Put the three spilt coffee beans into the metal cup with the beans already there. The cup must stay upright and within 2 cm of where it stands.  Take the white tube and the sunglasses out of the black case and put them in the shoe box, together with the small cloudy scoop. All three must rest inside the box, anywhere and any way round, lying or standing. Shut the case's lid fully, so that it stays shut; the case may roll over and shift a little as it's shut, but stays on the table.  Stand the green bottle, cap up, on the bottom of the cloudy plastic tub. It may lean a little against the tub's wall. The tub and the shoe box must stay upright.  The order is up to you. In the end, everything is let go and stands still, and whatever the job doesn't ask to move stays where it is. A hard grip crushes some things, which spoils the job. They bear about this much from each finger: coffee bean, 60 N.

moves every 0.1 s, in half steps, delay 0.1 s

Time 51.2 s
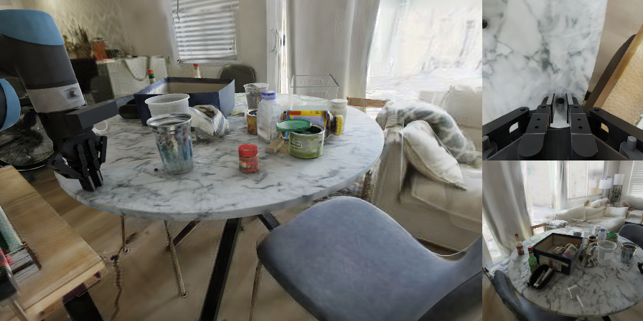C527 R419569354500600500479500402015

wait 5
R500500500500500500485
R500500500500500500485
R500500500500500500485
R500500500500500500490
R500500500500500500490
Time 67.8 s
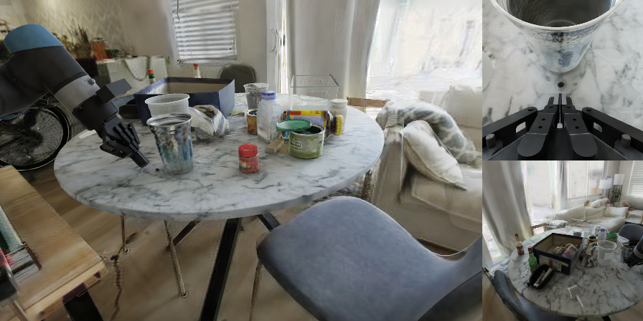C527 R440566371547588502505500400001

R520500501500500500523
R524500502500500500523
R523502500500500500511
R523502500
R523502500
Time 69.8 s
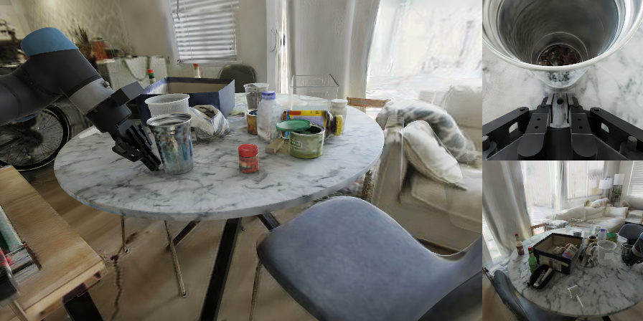C527 R447567371546589502505500400015

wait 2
R506500501
R510500501
R510502501
R506502500500502500485
R502500500500502500485
R502498500500500498485
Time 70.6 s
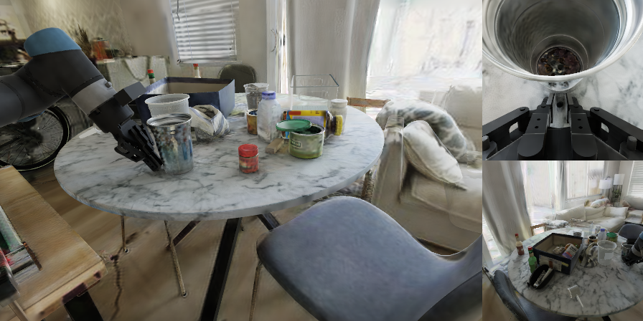C527 R448568371546589502505500400008

hold
hold
hold
hold
hold
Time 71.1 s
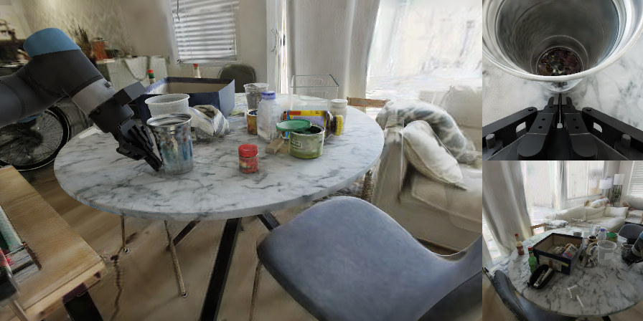C527 R448568371547588502505500400001

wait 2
R494490500
R488480499
R485474500
R490484499
R496494501
hold
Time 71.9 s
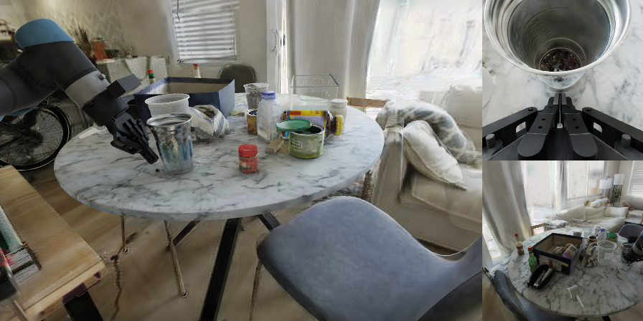C527 R446564371547588502505500400001

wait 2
R488504499
R469512498
R461514498
R474510497
R490504499
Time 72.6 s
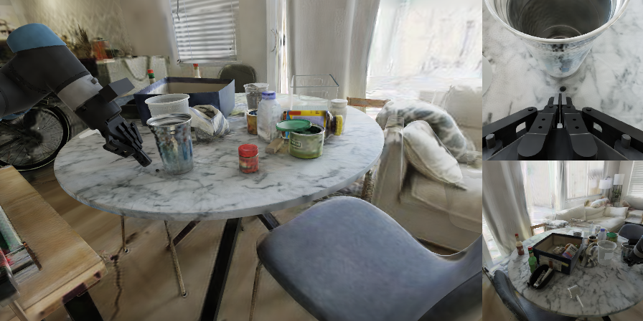C527 R442565371547588502505500400001

hold
hold
hold
hold
R511500499500500502523
R521500497500500500523
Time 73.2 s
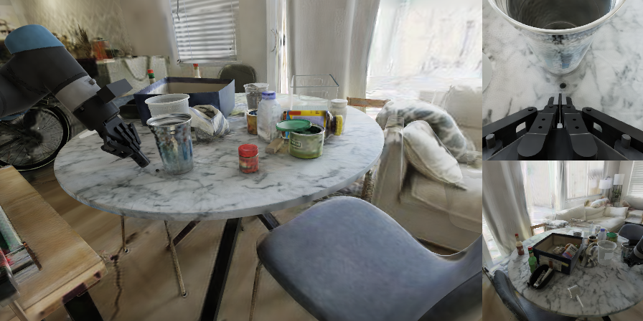C527 R441566371547588502505500400001

R523500498500500500523
R521500499500494500511
R521498499500488500500
R523498498500484500500
R519498499500488498500
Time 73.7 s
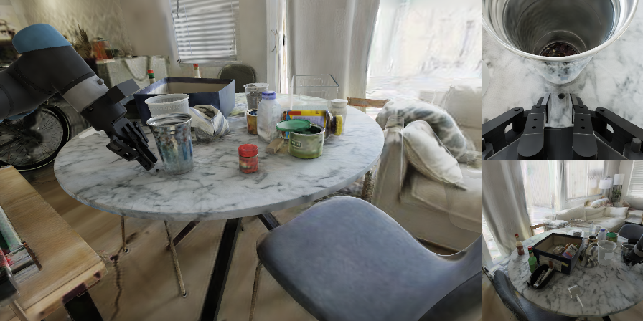C527 R445566371546589504510500400024

R515504500500494500500
R510508501
R510512501
R508508502
R508506502
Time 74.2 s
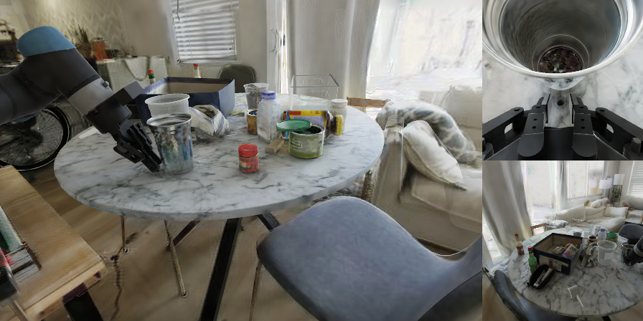C527 R448567371546589506513500401024

R506504501
R506504500500500498491
R504500499500500498491
R504500501500500500491
R502500500
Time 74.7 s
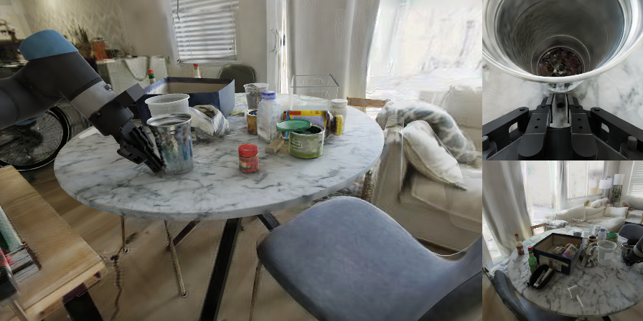C527 R448568371546588506513500401015

hold
R500500500
R500500500
hold
hold
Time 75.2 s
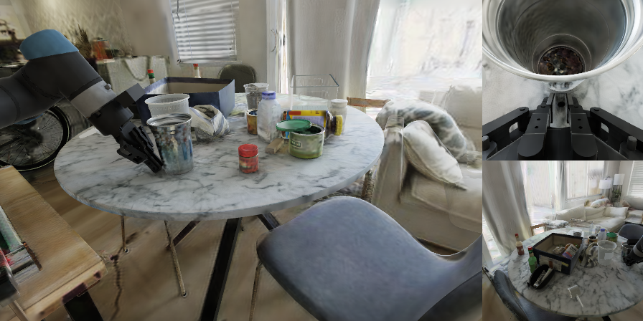C527 R448568371546589506513500401015

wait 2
R504500499
R509500498
R509500498500500498485
R504498499500500498485
R502500500500500500486
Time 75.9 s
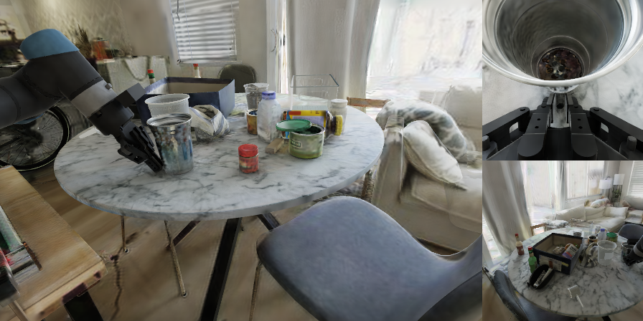C527 R449568371546588506513500401012

R500500500500500500490
R500500500500500500491
R500500500500500500491
hold
hold
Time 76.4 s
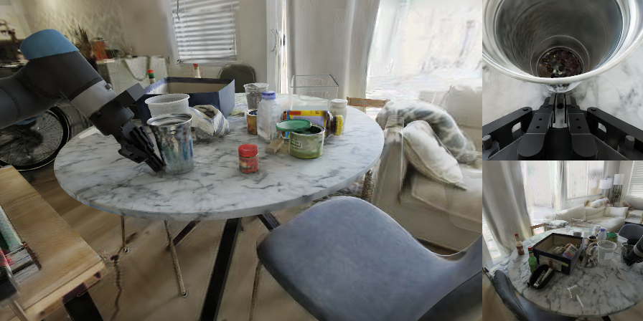C527 R449568371546588506513500401009

hold
hold
R494488499
R488478499
R484472498
R490484499
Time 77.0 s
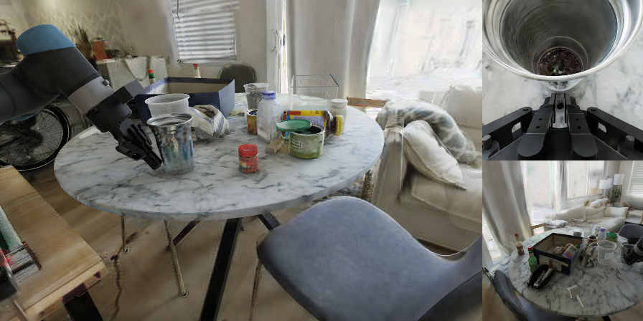C527 R448566370546588506513500401009

R496494499
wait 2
R498496500
R499484498
R497466495
R494450490
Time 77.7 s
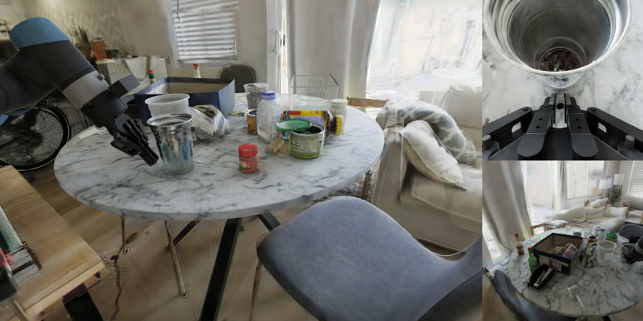C527 R446563370546589506513500401009

R488438489
R483432487
R476430490
R472432489
R468438490
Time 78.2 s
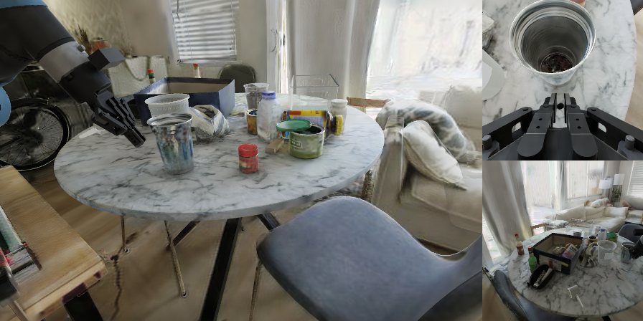C527 R442549368546589506513500401009

R469448492
R472462495
R484476498
R494488499
R500494500
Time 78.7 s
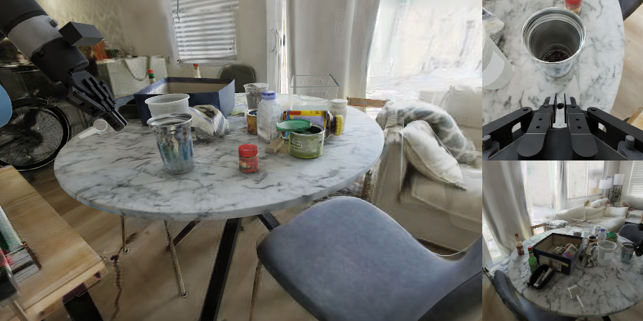C527 R436541366546589506513500401009

R502496499
hold
hold
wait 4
R506498501501502502491
R520492503505510512491
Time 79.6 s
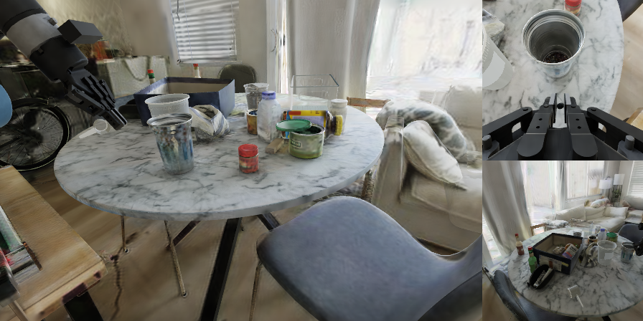C527 R436540366546588506513500401009

R540486506510522525491
R558480509511534536491
R567480513509542544491
R570482518507546547491
R567486519503546546491
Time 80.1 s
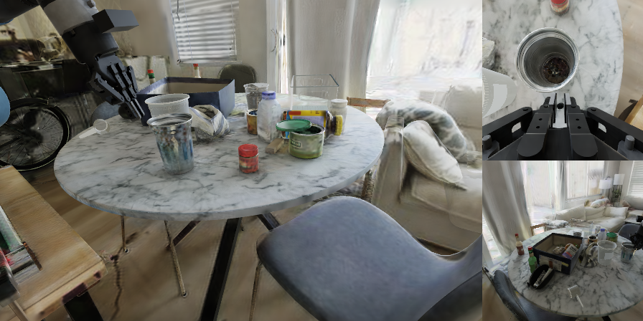C527 R447536368525597505490508401009

R561490520498542541491
R547494516496534532491
R530498512497522520491
R511502505498510510491
hold
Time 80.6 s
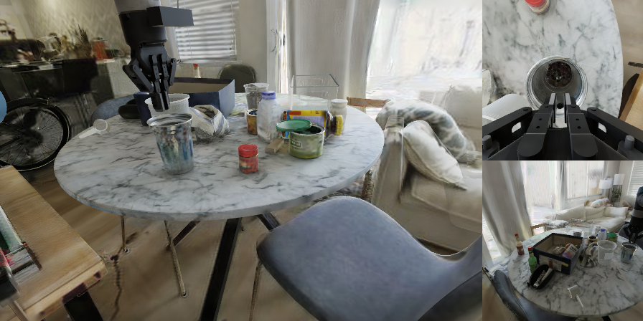C527 R458534372501600501463501407009

hold
hold
hold
R506522501
R514568503
R516608504
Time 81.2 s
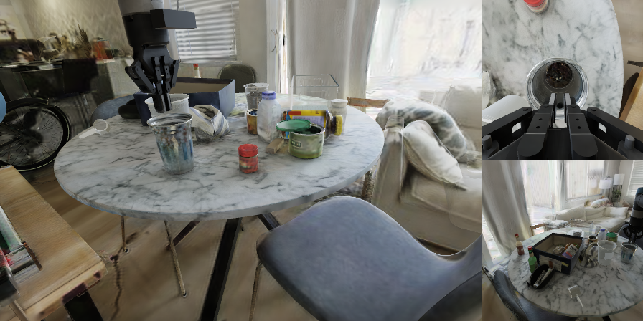C527 R459536372500600500462500407009

R509602504
R501554502
R498516500
R496502499
hold
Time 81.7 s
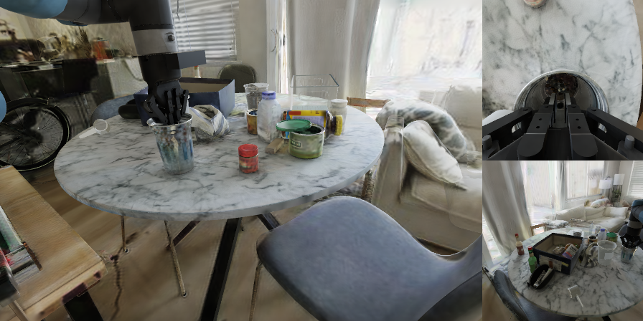C527 R461550372500600500462500407009

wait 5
R500500500500500500514
R500498500500500498508
R500498500500500498508
hold
R500488502500500500504
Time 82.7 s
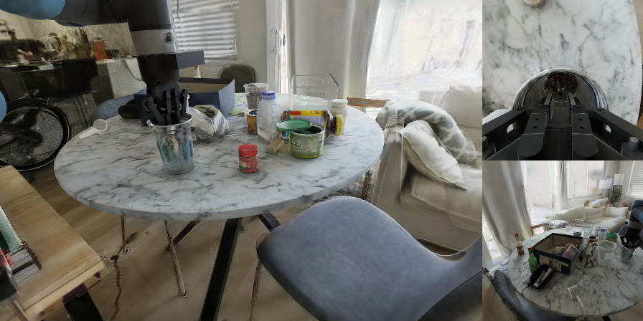C527 R461550372500600500462500407018

R500476502
R497466503
R497464503
R499464504
R499464504
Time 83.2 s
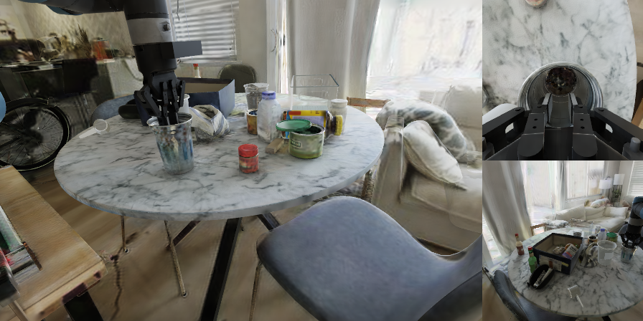C527 R460545373500600500462500407022

R501468504
R499468504500500500536
R499466504500500500536
R499464504500500500535
R499464504500500498524
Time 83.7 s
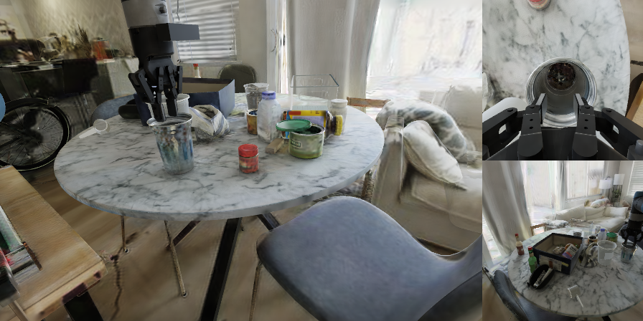C527 R459538373499600500462500407040

R501470504500500498512
R501482502
R501492502
R501496502
R501496502
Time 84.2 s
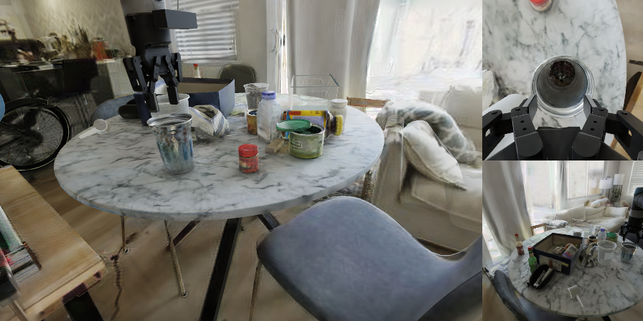C527 R459534374500600500462500407058

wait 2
R501498504
R496498516
R489498534500504500500
R482496555500508500500
R473496572500512500500
R464496584500512500500
R455496596500514500500
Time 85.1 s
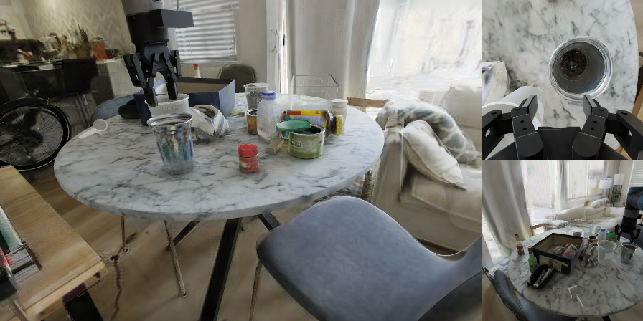C527 R455533385500600500457500410058

R444494605500516500500
R431494615500518500500
R421494616500518500500
R410494617500518500500
R400494617500520502500
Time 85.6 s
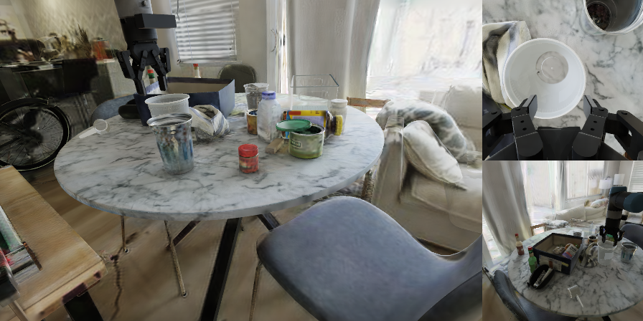C527 R438532412500600500445500417058

R388494614500520502500
R380494608500520500500
R374494598500520500500
R370496590500520500500
R370496580500518500500
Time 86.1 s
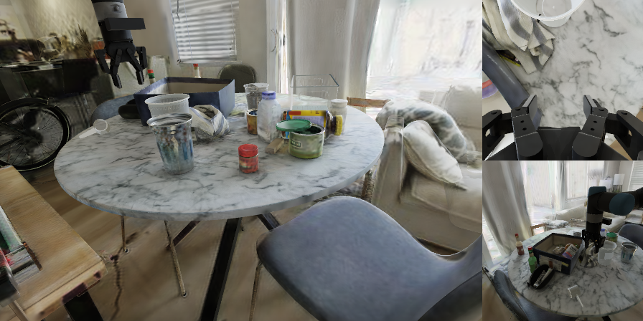C527 R414530434500600500433500426058

R371496568500518500500
R376494557500516500500
R382496548500516500500
R393496539498512500500
R408498528498512500500
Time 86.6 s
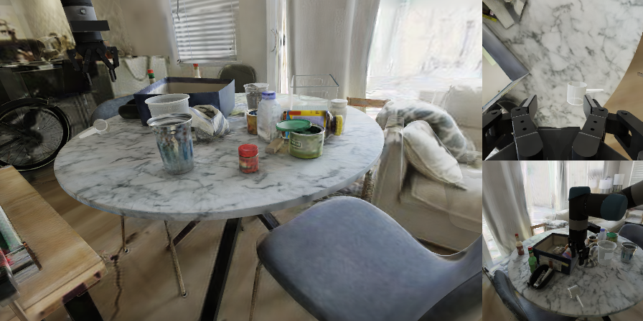C527 R385529448500600500424500435058

R425498520500510500500
R443500514500508500500
R465500510
R484502504
hold
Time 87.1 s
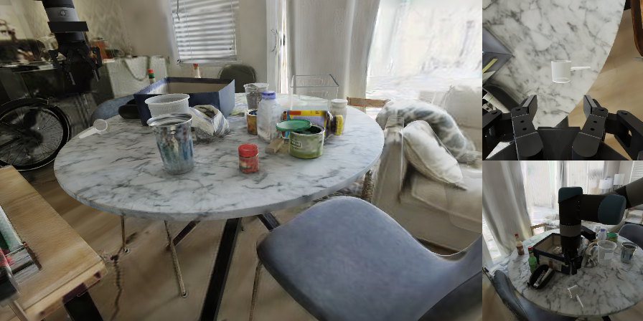C527 R371528452500600500420500440058

hold
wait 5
R501516502
R506562510
R507618512
R504660507
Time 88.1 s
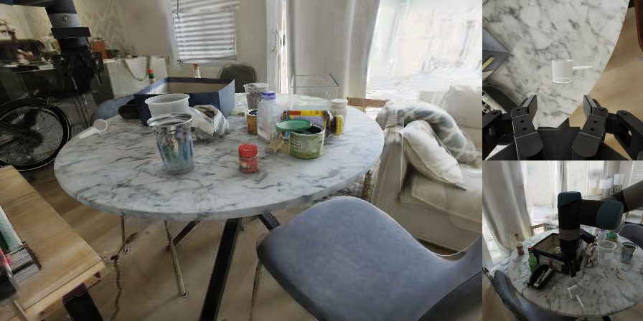C527 R372538453500600500420500440058

R499668496
R495646486500502502500
R496598484
R497546489
R499514496
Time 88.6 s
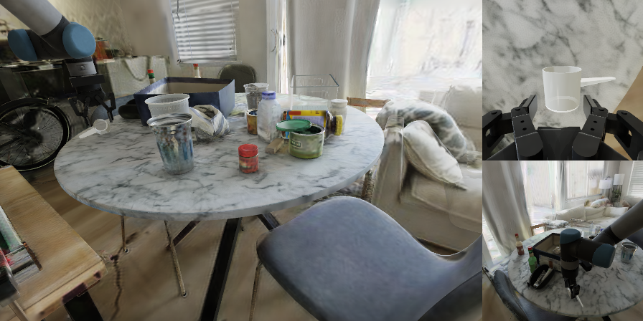C527 R371565452500600500420500440058

R499502498
hold
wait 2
R499500498500500500460
R500500498500500500460
R500500500500500500460
